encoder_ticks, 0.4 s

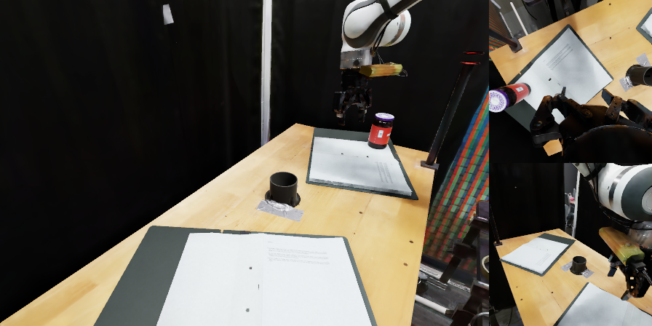R joints -12 29 -6 -97 7 116 0, 596 -175 165, -15 10 -98, 37 93 3, 88. Camera 358 661 474, 55 -67 -50, -77 -63 -1
1908,2373,1979,941,2123,3362,2044,88

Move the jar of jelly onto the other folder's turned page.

1858,2363,1968,924,2109,3402,1905,88
